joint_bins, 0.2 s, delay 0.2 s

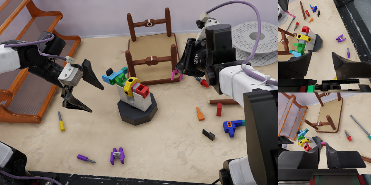R joints 12 68 38 7 -21 20, 338 -161 173, 76 52 -39, 33 -83 -45, 17. L joints -20 79 57 -48 55 84, 224 96 153, -12 -83 -54, -93 29 -23, 77. Camera -250 -196 701, 65 21 -73, 14 -98 -16

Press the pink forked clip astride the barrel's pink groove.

141 131 124 148 124 116 3 128 128 128 128 128 128 222
